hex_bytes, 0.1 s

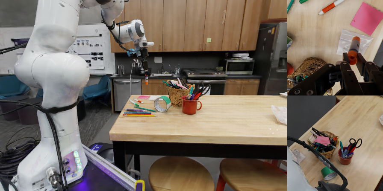R 19 132 1024, 19 98 -11, -7 12 99, 20. Camera 317, -1 27 96, 100 2 0

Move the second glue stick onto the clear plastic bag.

8688918B983C7EB7D7FF9
